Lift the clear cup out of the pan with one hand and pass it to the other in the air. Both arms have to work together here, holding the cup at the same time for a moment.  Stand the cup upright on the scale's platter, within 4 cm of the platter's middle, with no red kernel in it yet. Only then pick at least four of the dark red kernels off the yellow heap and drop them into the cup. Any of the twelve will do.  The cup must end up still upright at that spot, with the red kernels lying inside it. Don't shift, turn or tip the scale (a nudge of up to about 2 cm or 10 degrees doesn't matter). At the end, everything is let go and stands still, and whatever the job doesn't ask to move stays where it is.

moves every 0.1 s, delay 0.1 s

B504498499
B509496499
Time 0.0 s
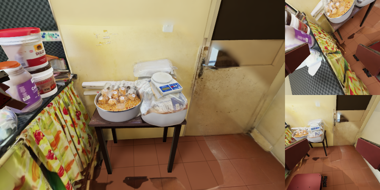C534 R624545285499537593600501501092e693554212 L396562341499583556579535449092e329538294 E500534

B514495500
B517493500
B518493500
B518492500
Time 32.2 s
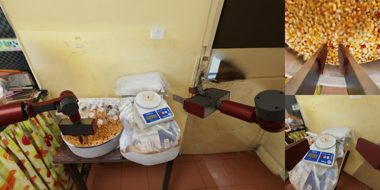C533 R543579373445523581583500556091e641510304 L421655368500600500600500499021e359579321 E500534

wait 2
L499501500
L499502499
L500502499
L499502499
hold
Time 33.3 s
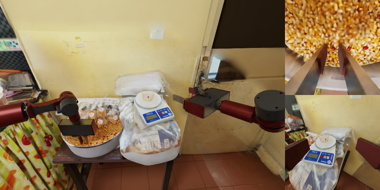C533 R543579373445523581583500556091e641510304 L421656369500600500600500499021e359579321 E500534

L500502500
L500502500
L500502500
L499503500
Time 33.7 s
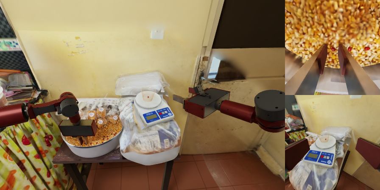C533 R543579373445523581583500556091e641510304 L421657369500600500600500499021e359580321 E500534

L499503500
L500502500
L500502500
L500503500
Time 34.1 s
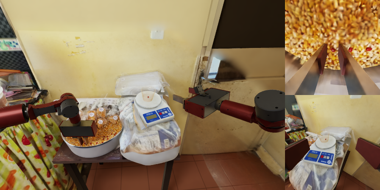C533 R543579373445523581583500556091e641510304 L421658368500600500600500499021e359580321 E500534

L500503500
L500500500
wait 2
L500499499
L500498499
hold
L500500500500500500495
L500500500500500500495
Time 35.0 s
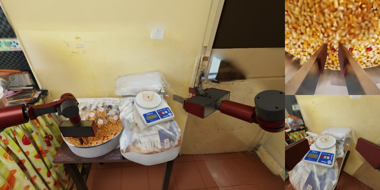C533 R543579373445523581583500556091e641510304 L421658369500600500600500499020e359580321 E500534

L500500501500500500491
L500500501500500500492
L500500500500500500494
L500500500500500500495
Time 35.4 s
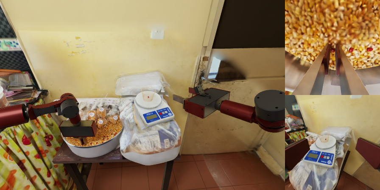C533 R543579373445523581583500556091e641510304 L421658369500600500600500499009e359580321 E500534

L500500500500500500495
L500500500500500500495
L501484501500500500495
L503468502500500500505
L505451503502502499500
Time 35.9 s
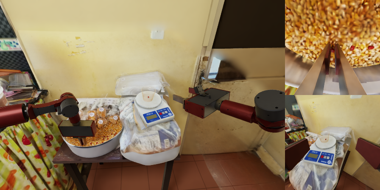C533 R543579373445523581583500556091e641510304 L420655368499600499600501500008e359578321 E500534

L507439504505505499500
L510433506508508498500
L513433507509510497500
L522437509510510497500
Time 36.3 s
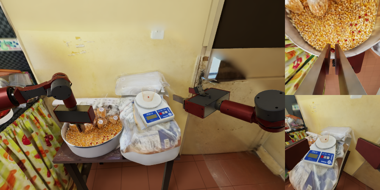C533 R543580373445523581583500556091e641510304 L424630370502600508600498491008e359566322 E500534

L531441511510510497500
L542449513510510496500
L549455514510510496500
L556464516510511497500
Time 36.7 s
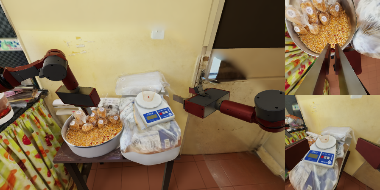C533 R543580373445523581583500556091e641510304 L439607375510597521597496475008e365555325 E500534

L560471517510511497500
L562476517510511497500
L562477517510510497500
L562478517510510497500
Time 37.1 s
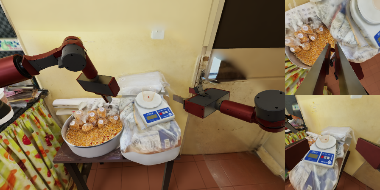C533 R543580373445523581583500556091e641510304 L464594382519593533591495460008e381548329 E500534

L563478517510511497500
L563478517510511497500
L563478517510510497500
L559494521505506498500
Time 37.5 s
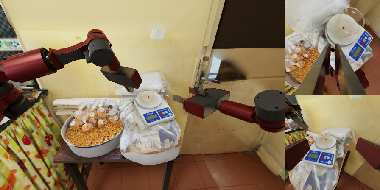C533 R543580373445523581583500556091e641510304 L490585390529586542584498445008e400544330 E500534

L555509524
L538521520
L522528515
L508518508
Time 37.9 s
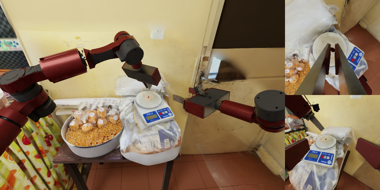C533 R543580373445523581583500556091e641510304 L510588400532584544582499442008e420545329 E500534

L502505502
hold
hold
hold
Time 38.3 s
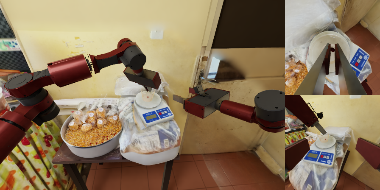C533 R543580373445523581583500556091e641510304 L510592402531584544582499443008e422548329 E500534

L500500500501500500514
L500499500501500500513
L495488493
L491478487
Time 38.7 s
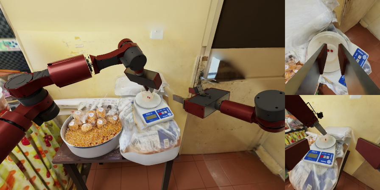C533 R543580373445523581583500556091e641510304 L510591400531584544582500442021e420547329 E500534

L476476482
L463479477
L450496480496496502500
L443513482493492503500
